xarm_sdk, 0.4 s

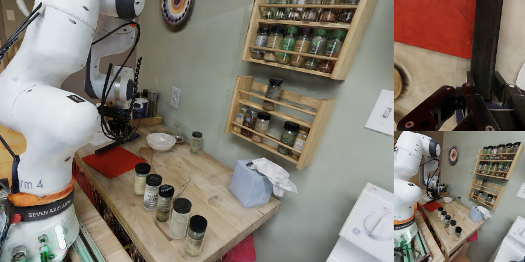R 378 368 20, 1 -1 -100, -43 90 -1, 29. Camera -99 -521 510, 70 62 -36, 70 -69 17
arm.set_servo_cartesian([378.1, 367.6, 20.4, -179.3, 0.1, -154.8])
arm.set_gripper_position(280)

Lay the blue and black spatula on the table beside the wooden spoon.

arm.set_servo_cartesian([365.6, 306.1, 98.3, -180.0, -0.1, -157.5])
arm.set_gripper_position(0)
